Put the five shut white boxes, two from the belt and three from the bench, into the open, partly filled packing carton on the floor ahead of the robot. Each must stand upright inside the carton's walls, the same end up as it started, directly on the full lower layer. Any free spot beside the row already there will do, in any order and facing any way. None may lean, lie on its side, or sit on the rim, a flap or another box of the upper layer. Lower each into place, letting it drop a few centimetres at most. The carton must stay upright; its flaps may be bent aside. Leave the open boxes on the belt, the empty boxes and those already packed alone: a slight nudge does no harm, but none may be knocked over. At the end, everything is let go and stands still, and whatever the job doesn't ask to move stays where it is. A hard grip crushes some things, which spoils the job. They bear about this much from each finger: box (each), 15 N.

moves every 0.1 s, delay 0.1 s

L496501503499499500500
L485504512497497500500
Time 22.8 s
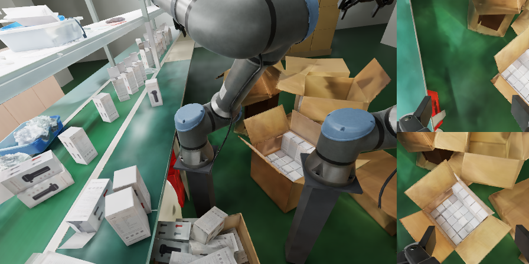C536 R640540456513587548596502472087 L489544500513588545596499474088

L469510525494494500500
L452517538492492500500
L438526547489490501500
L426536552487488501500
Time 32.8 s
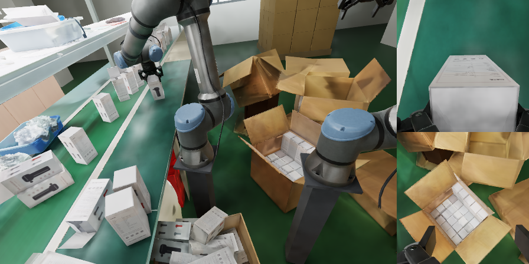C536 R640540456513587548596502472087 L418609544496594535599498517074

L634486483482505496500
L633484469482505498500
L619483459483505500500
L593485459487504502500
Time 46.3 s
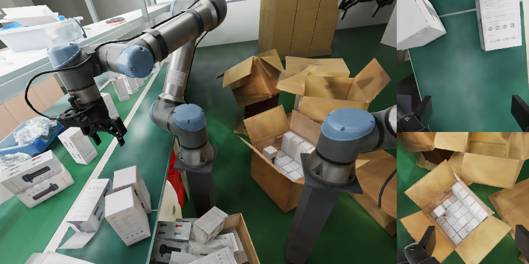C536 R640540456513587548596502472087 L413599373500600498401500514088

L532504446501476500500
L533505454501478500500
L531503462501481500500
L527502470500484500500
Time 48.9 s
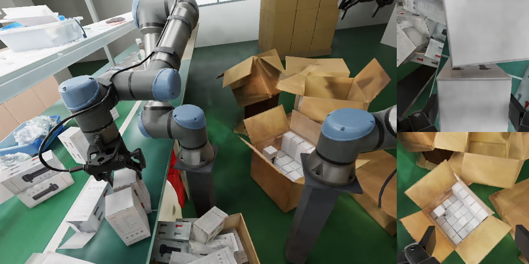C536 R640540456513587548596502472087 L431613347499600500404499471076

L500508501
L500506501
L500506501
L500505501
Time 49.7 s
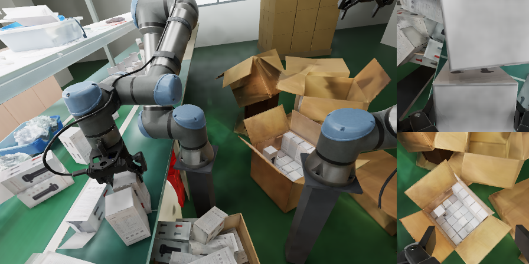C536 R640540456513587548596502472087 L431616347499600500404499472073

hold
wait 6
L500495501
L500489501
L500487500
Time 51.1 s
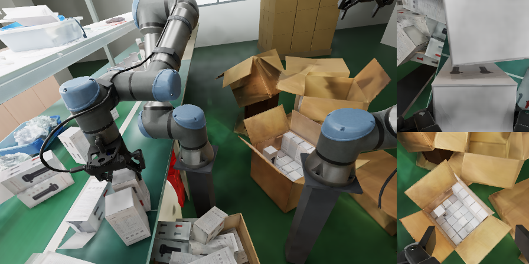C536 R640540456513587548596502472087 L431613347499600500404500472070

L499498499
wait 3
L500499500507500502500
L500497500514500504500
L500497501519500505500
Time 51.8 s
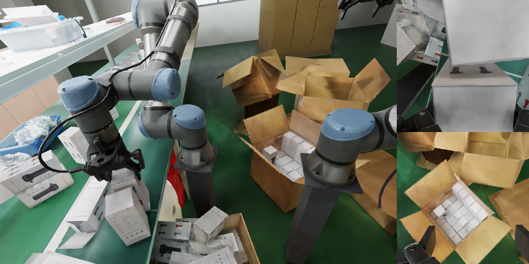C536 R640540456513587548596502472087 L430613347498600505404500472070

L499496501519500505500
L499497501519500505500
L500496501520500506500
L500496501513500504500
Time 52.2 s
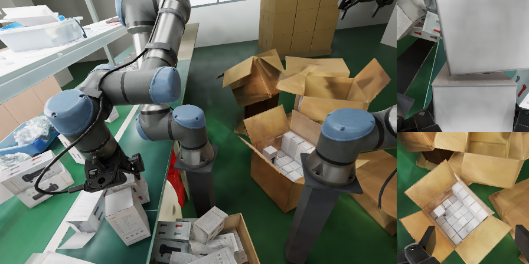C536 R640540456513587548596502472087 L430611347492595529404500472070

L500496501505500502500
L500498501
L500499501
hold
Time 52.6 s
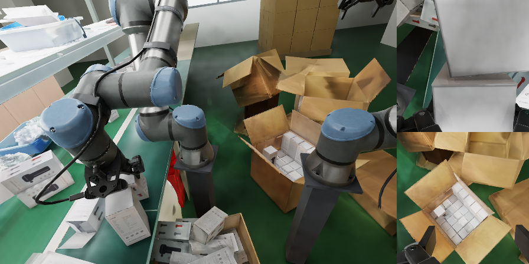C536 R640540456513587548596502472087 L430610347489593535404500472070

hold
L503499502498502499500
L509497506491505498500
L518494511482508497500
L523494513476509496500
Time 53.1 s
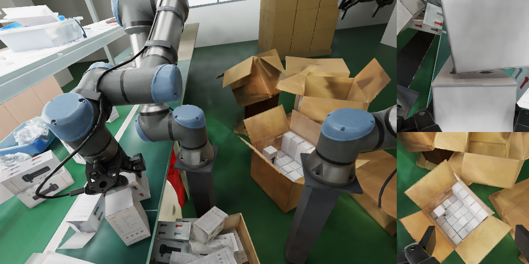C536 R640540456513587548596502472087 L432609348492595529403499475070

L523495511477509495500
L516497506484506496500
L507498503493503498500
hold
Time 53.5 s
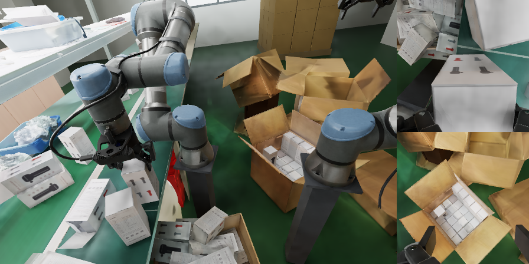C536 R640540456513587548596502472087 L439608352499600505401500485070

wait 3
L499500501
L495500504500503500500
L490500509499507500500
L484500514499512500500
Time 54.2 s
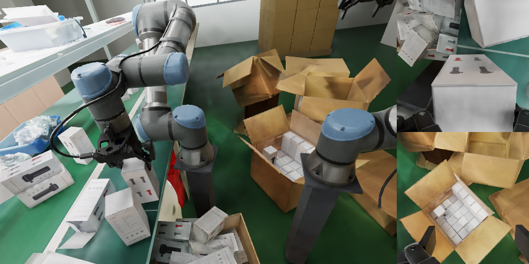C536 R640540456513587548596502472087 L438608353499600505401500487070

L479499519499515500500
L475499525499518500500
L473499531498521501500
L472499537498524501500
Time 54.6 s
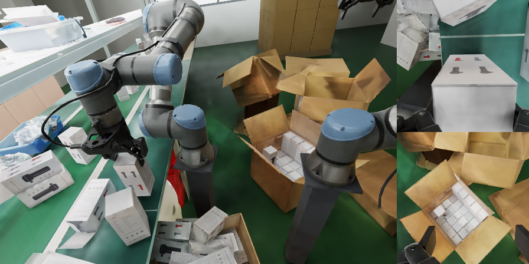C536 R640540456513587548596502472087 L431607361500600504400500507070

L471499543498527501500
L472499548498529501500
L475499553498531501500
L480499559498532501500
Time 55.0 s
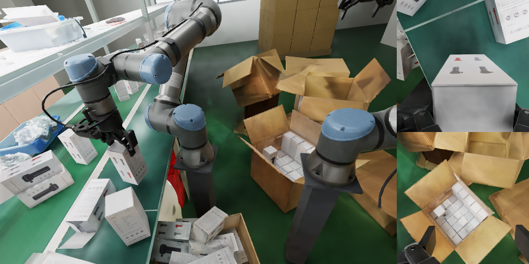C536 R640540456513587548596502472087 L420607376499600501408499540070

L484499563498534502500
L490499566498535502500
L495499568499536502500
L502499569499536502500
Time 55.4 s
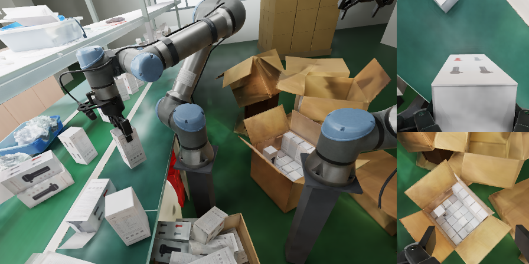C536 R640540456513587548596502472087 L415606400498600500434499575070

L509499568499536503500
L516499567499535503500
L522498564499535503500
L527498560499534502500
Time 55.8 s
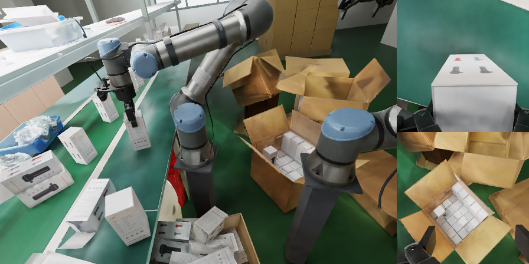C536 R640540456513587548596502472087 L418606425495600500474498597070

L531499555499534503500
L534499550500532502500
L536499545500530503500
L537499539500528502500
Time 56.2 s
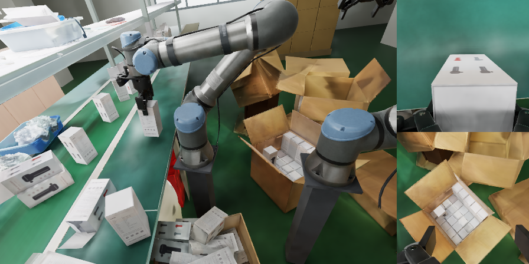C536 R640540456513587548596502472087 L429605445492600502516499599070

L537499533500526502500
L536499527500524501500
L533500522501521501500
L529500518501518501500
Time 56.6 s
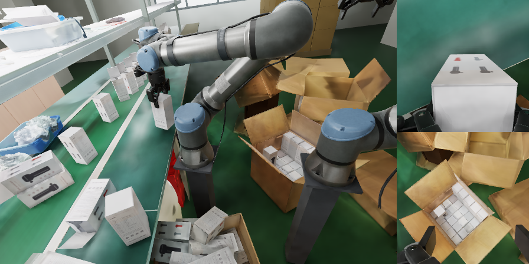C536 R640540456513587548596502472087 L443605457491599505547500588070

L523500513501514501500
L518500509500510501500
L510500505500506501500
L505500502
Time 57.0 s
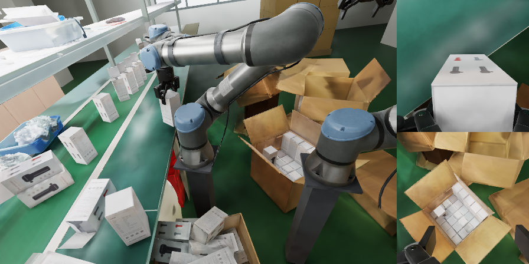C536 R640540456513587548596502472087 L451604461491599507561500579070

hold
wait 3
L500500501
L502499506500502500500
L505498514500504499500
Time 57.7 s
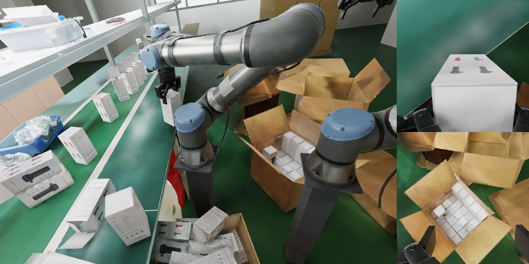C536 R640540456513587548596502472087 L452604462491599507563500578070

L509496522500507498500
L513496529499510497500
L518496537499512497500
L524498544499514496500
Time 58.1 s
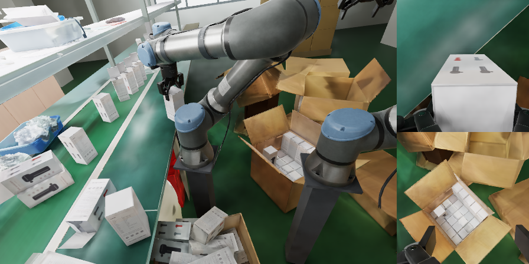C536 R640540456513587548596502472087 L455603470494600507570499571070

L532501549498515496500
L541505553497516496500
L553510556497518496500
L564516557497519496500
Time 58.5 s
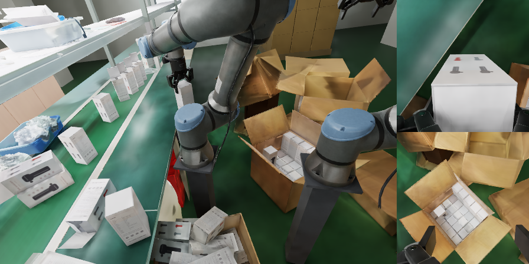C536 R640540456513587548596502472087 L468604488500600505582497557070

L578523555496520496500
L589529550495520497500
L601536540494520497500
L611543529494520498500
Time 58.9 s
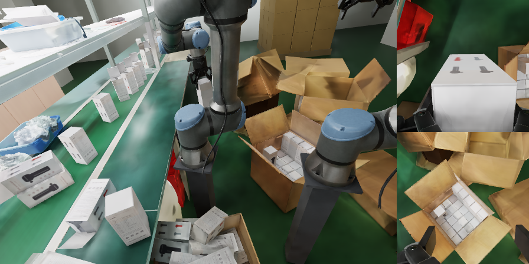C536 R640540456513587548596502472087 L497613507506600499594495534070

L619550516494520499500
L622555502495520500500
L621558487494519500500
L618561472494518501500
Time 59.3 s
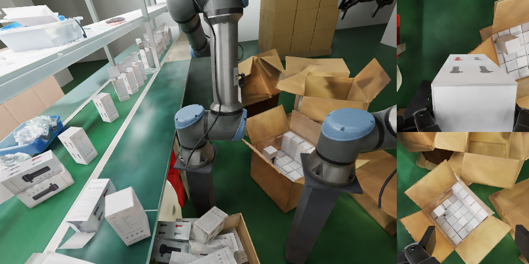C536 R640540456513587548596502472087 L540631512505599490599496509070

L611562460495517502500
L600562450496516502500
L587559445496515502500
L574554443496513502500
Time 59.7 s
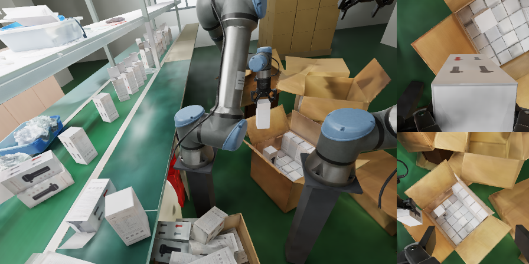C536 R640540456513587548596502472087 L579654497500599483599498488070

L560547447497511502500
L546539453498508502500
L533530464499506501500
L519518477499504501500
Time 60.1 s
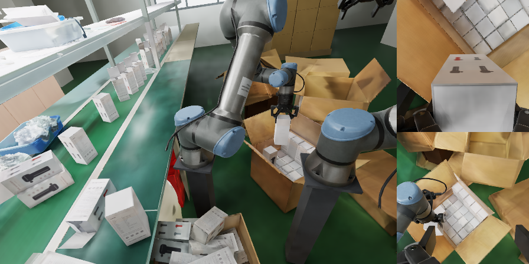C536 R640540456513587548596502472087 L600670479495598480597500475070

L508508491
L502502498
hold
hold
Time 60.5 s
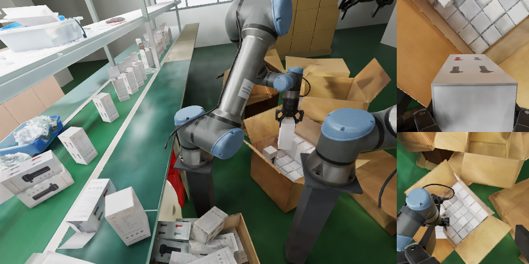C536 R640540456513587548596502472087 L604673475494598479596500472070

hold
L502506503501498500500
L507521511502494500500
L513544521504488501500
L517567529506482502500
L516586532508477502500
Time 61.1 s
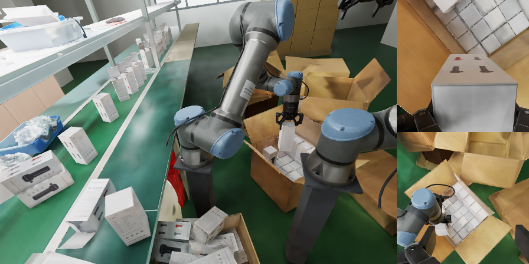C536 R640540456513587548596502472087 L607684479495598482598502481070

L514599531509473501500
L509606527509472501500
L503606521508472500500
L496601514507474500500
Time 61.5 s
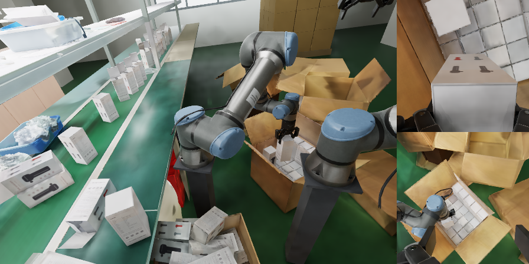C536 R640540456513587548596502472087 L612720490498600492599503515070

L492588508506477499500
L491569504505482499500
L493543501504489499500
L496519500502495500500
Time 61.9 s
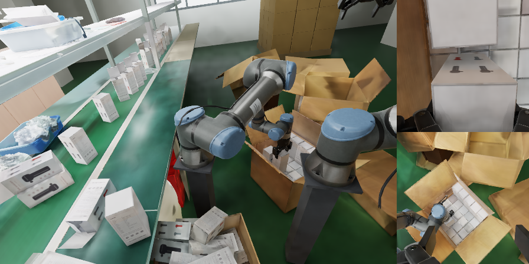C536 R640540456513587548596502472087 L610750493500600499591501541070

L499504501
hold
hold
hold
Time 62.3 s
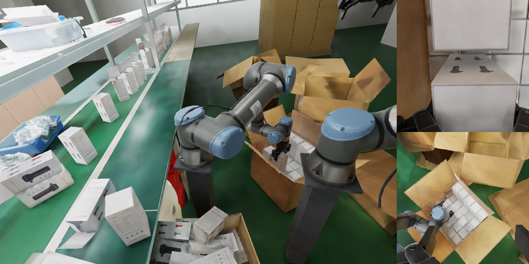C536 R640540456513587548596502472087 L609753493500600500590500543070

hold
L500506500
L500512500
L500516500
L500514500
L500510500
L500506500
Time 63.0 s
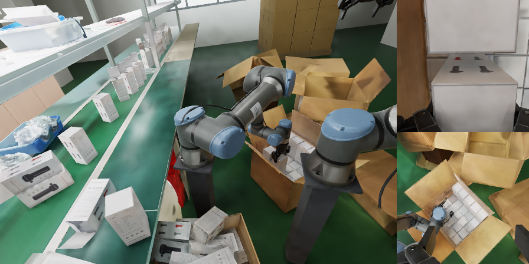C536 R640540456513587548596502472087 L609757493500600500590500543070

L500502500500499500512
L500500500500499500512
L499494500500500500511
L499488500
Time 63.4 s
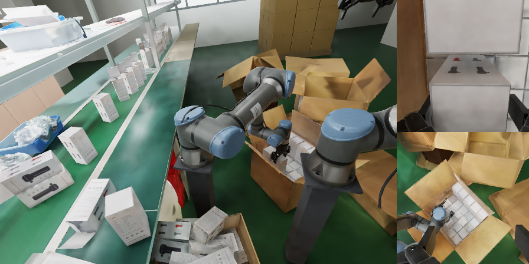C536 R640540456513587548596502472087 L609758493500600500590500544082

L500483500
L501482501
L501482501
L501484501
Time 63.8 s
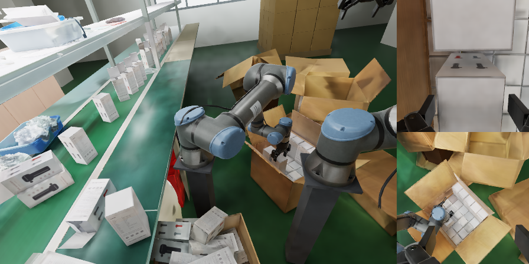C536 R640540456513587548596502472087 L609753493500600500590500543082

L500485500500500500506
L500486500500500500506
L500490500500500500506
L501495501
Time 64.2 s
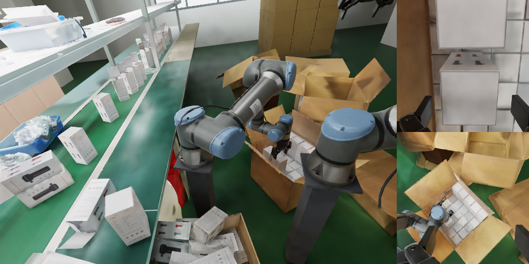C536 R640540456513587548596502472087 L609748493500600500590500543087

hold
hold
L494491510
L476469533499497500500
L446440562497495499500
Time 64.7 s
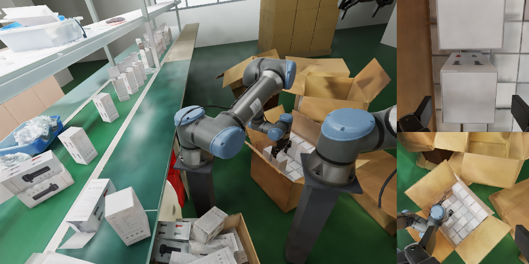C536 R640540456513587548596502472087 L608746495500600500590501543088

L415414582496492499500
L437438556497495499500
L423432551497494499500
L402423545496493497500
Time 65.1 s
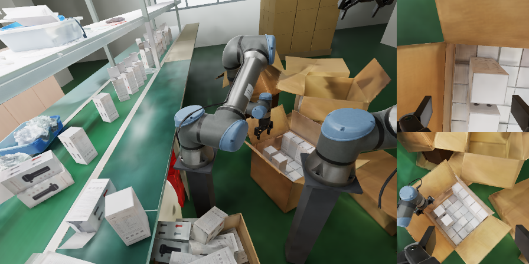C536 R640540456513587548596502472087 L583721518501600495587502550088

L413432540497493498500
L417439523498494497500
L415442512498494497500
L400432509497493496500
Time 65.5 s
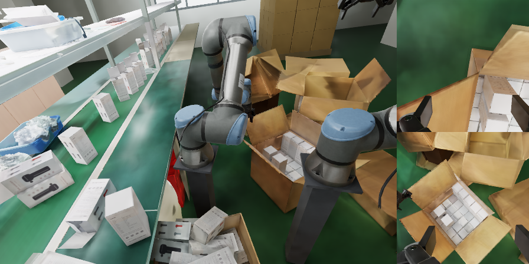C536 R640540456513587548596502472087 L552697530504600492582501557088

L438458501498495498500
L473482499
L493495499
L499500500
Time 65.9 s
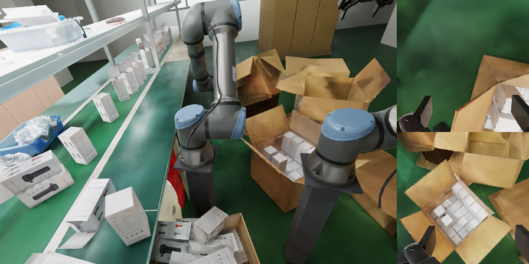C536 R640540456513587548596502472087 L530683531507599490579500562088

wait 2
L495497501
L482487506500496500500
L463472511500492500500
L442456514500487500500
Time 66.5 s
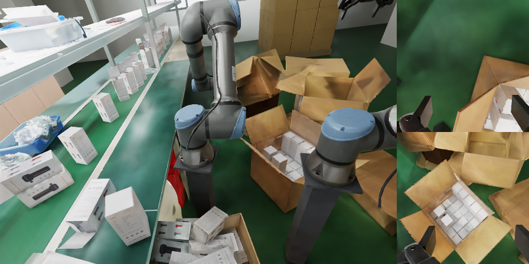C536 R640540456513587548596502472087 L526680532508599490577500564088

L424444511501483500500
L408433505501480500500
L397426495501477500500
L390420482500475500500
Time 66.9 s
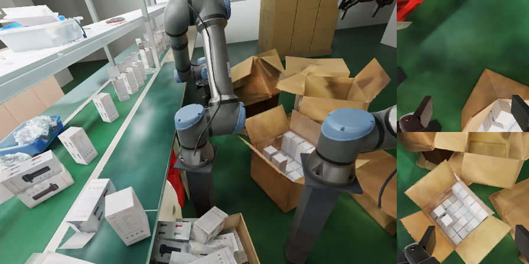C536 R640540456513587548596502472087 L498659535509599493561500579088

L389418465500472500500
L393418448500471501500
L401420433500470501500
L414425421500469501500
